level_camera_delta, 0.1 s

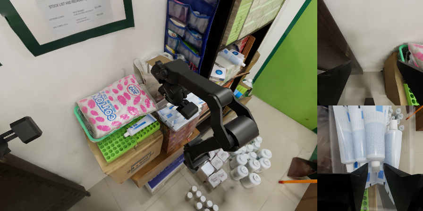R 92 536 407, 28 94 18, 60 -2 -80, 29. L -430 399 188, -45 67 59, 78 -2 62, 86. Camera 663, 0 79 61, 100 0 0

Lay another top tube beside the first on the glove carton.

R501504501499500500471 L500500500500500500500
